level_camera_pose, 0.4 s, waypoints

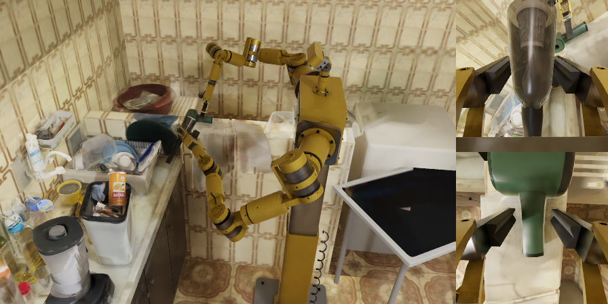R -146 1141 2013, -28 96 3, 11 0 99, 54. L -211 1040 1711, -32 14 94, 73 67 15, 57. Camera 1377, 0 56 83, 100 0 0
R463785753472596503511500599054 L447760678468514594573567515057

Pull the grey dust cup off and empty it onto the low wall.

R464782753472596504512500599059 L447760678468514594573567515016
